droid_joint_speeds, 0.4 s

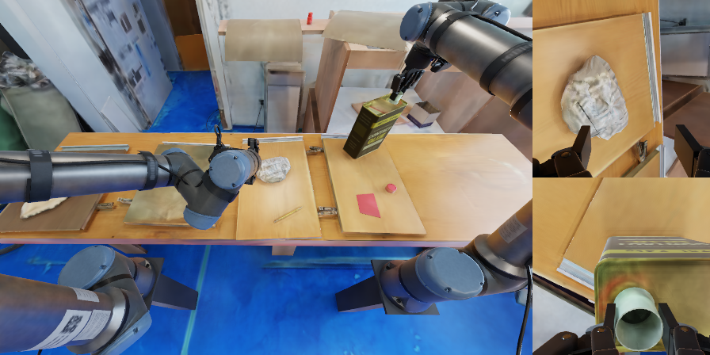R joints -83 -104 -76 -90 92 156, 609 -495 320, -1 4 -100, -50 87 4, 35. L joints -137 -90 -128 -14 116 -121, 351 43 234, 70 -11 -70, 69 -10 71, 66. Camera -113 2 761, 59 1 -81, 1 -100 0

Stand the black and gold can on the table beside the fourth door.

[-0.29, 0.19, -0.22, 0.03, -0.03, -0.29, 1.00, 0.00, 0.00, 0.00, 0.00, 0.00, 0.00, 0.25]
